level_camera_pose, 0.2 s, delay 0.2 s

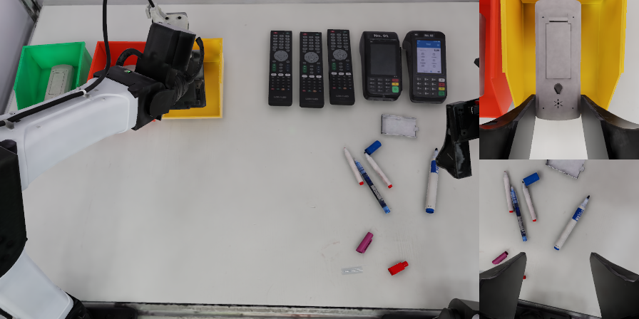R 323 529 251, -13 83 55, 97 0 24, 74. L -134 620 432, 1 71 70, 100 -1 0, 49. Camera 703, -3 91 42, 100 4 0
R581632313487583555597500524074 L467655358501571570600499500049

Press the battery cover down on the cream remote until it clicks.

L468663362501573568600498500030
